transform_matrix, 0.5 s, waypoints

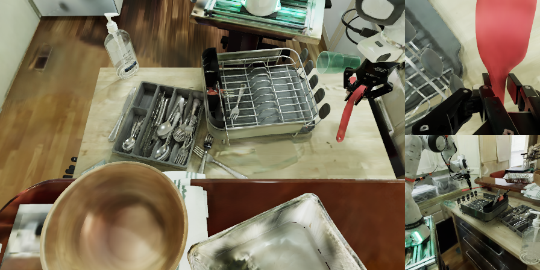R 548 365 162, 15 -4 -99, 21 98 -1, 23. Camera 1134 62 818, -45 -14 -88, -29 96 -1
matrix: -0.965 0.210 0.154 0.548 0.206 0.978 -0.042 0.365 -0.159 -0.009 -0.987 0.162; gripper: 0.023

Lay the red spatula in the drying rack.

matrix: -0.989 0.030 0.147 0.527 0.028 1.000 -0.013 0.292 -0.147 -0.009 -0.989 0.196; gripper: 0.000
